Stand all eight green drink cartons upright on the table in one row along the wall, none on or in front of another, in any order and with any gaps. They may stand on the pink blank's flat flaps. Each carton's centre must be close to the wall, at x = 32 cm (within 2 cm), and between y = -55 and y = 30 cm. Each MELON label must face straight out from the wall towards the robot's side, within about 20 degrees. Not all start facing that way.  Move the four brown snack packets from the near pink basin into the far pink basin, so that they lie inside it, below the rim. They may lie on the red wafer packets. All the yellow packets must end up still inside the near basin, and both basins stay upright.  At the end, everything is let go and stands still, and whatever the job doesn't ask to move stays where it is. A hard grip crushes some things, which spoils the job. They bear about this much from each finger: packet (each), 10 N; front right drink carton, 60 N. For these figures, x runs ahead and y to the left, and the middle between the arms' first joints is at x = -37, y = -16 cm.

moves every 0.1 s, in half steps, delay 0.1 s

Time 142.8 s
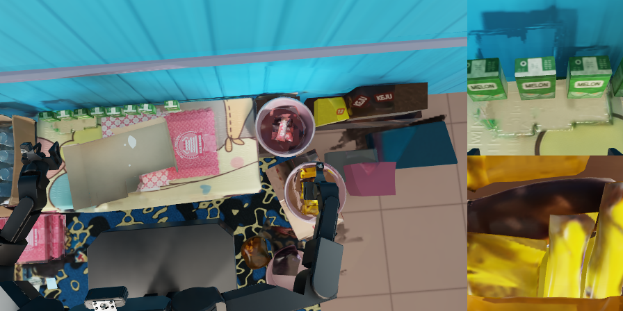C585 R575834246498600497600502502061e559746182 L330796292494557582600500506059e295767188

R539488489496470496500
R535492486494468496500
R533492488494468498500
R535492488496470496500
R529498490496468496500
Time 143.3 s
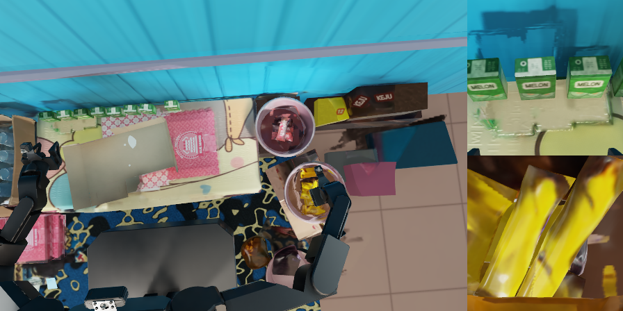C585 R584831243504600492593499537061e558745186 L330796292494557582600500506059e295767188

R521502489494466498500
R521500493496468500500
R523500492496468498500
R523498492496468496500
R519498493496466498500
